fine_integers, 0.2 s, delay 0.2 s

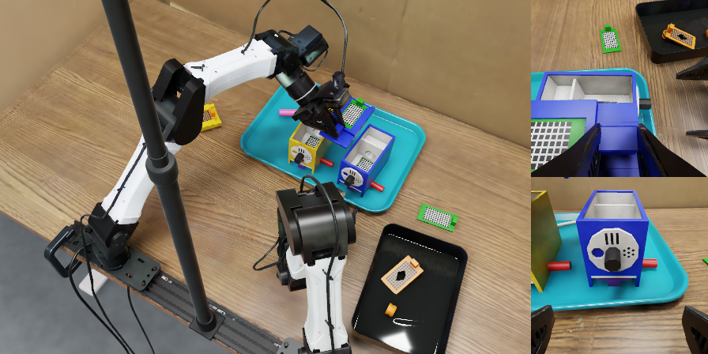R 343 -101 64, 96 -9 -27, -9 -100 0, 89. L 454 -37 168, -5 -80 -60, -100 5 1, 26. Camera -259 -285 1067, 48 29 -83, 51 -86 -1
34281,-10143,6371,24598,-1068,18563,8923,45400,-3720,16843,16228,-16930,7914,2600

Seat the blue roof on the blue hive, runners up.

34283,-10142,6381,24611,-1059,18543,8960,44712,-4945,17655,15715,-16967,8017,0
